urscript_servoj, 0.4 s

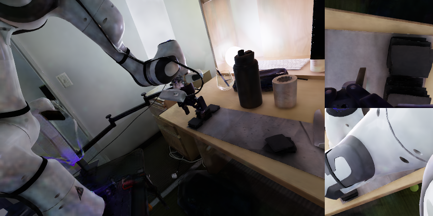R joints 13 26 13 -125 -13 151 5, 503 253 60, 2 0 -100, -49 87 -1, 88. Camera 387 -373 457, -1 91 -42, 91 -17 -38
servoj([0.2278, 0.4621, 0.2249, -2.1805, -0.2243, 2.6408, 0.0836])
rq_move(0)

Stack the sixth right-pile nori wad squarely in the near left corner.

servoj([0.0793, 0.4632, 0.1707, -2.1045, -0.1406, 2.5633, 0.0769])
